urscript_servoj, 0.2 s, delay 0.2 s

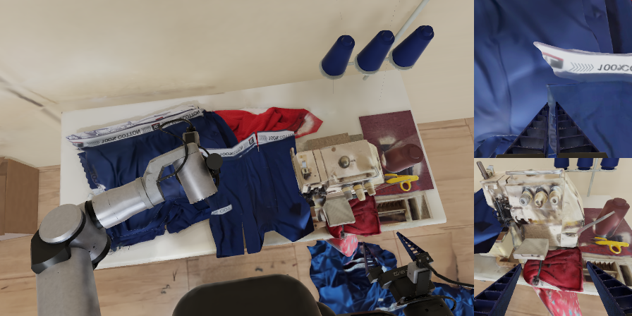R joints 76 -39 -18 -122 8 -31 -42, 141 -406 145, 90 12 -41, 13 -99 0, 94. L joints -68 33 -65 -92 51 85 16, 412 56 57, 27 3 -96, 2 -100 -2, 10. Camera 189 -27 978, 26 -4 -96, -14 -99 0
servoj([1.3178, -0.6850, -0.3087, -2.1328, 0.1346, -0.5382, -0.7408]) # right
rq_move(23) # right
servoj([-1.1848, 0.5736, -1.1360, -1.6041, 0.8977, 1.4825, 0.2733]) # left
rq_move(230) # left

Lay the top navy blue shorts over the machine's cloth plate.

rq_move(21) # right
servoj([-1.1812, 0.4895, -1.1143, -1.5652, 0.8684, 1.5059, 0.2692]) # left
rq_move(255) # left
